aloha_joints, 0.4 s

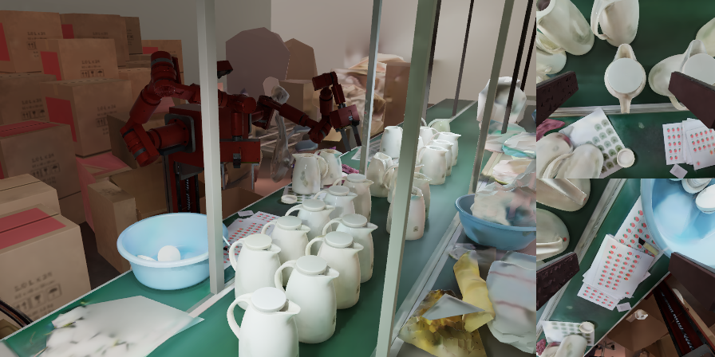R joints 39 82 -25 -91 130 75 124, 290 -191 279, 0 0 -100, -82 -57 0, 94. L joints -159 -84 122 -99 -39 132 -44, 514 326 343, 38 -2 -93, -7 -100 -1, 94. Camera 1133 -1244 794, -53 78 -34, 83 56 0
[-2.775, -1.467, 2.131, -1.734, -0.675, 2.307, -0.773, 1.00, 0.689, 1.429, -0.429, -1.591, 2.275, 1.315, 2.166, 1.00]

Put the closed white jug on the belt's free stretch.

done
